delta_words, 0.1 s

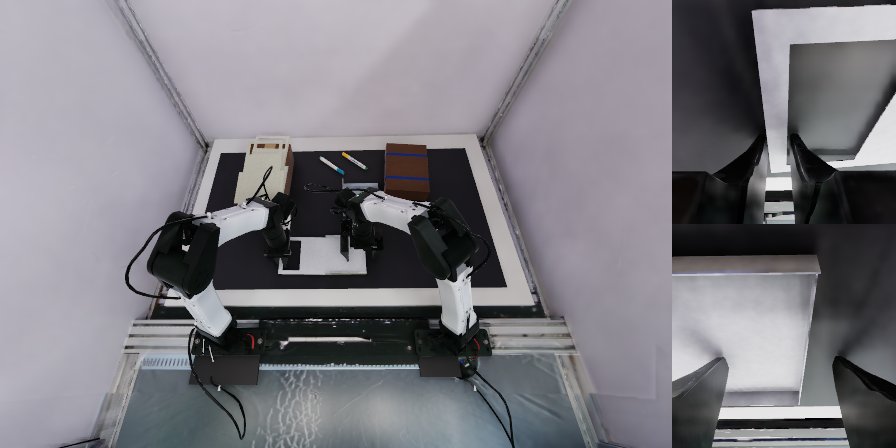R 55 838 359, 1 100 -2, 100 -1 1, 75. L -198 840 340, 0 100 -2, 100 0 0, 12. Camera 855, -2 87 49, 100 3 0

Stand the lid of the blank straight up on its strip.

R right 17 down 24 near 6 tipnear 1 tipright 5 open 1 L right 1 up 8 near 4 tipright 2 close 5
